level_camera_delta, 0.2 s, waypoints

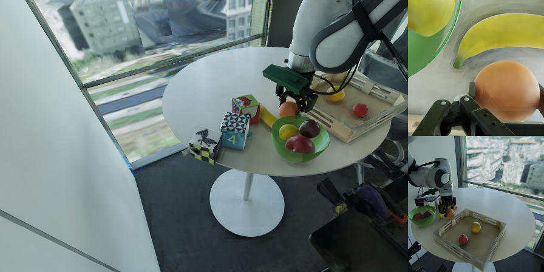R 267 457 547, 0 100 0, -51 0 86, 69. Camera 496, -6 71 70, 100 9 0

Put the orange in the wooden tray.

R513432508499488500460
